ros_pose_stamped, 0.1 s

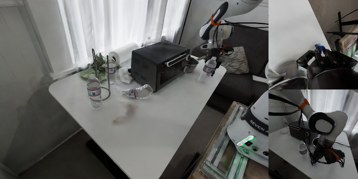R 309 -449 48, -37 22 -90, -77 47 43, 26. Camera 135 572 530, 52 -57 -63, -69 -72 7
pose: {position: {x: 0.3090, y: -0.4489, z: 0.0482}, orientation: {x: 0.477, y: -0.851, z: -0.191, w: 0.108}}
gripper: {position: 0.0260}

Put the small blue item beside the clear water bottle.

pose: {position: {x: 0.3122, y: -0.4527, z: 0.0330}, orientation: {x: 0.477, y: -0.853, z: -0.183, w: 0.104}}
gripper: {position: 0.0001}
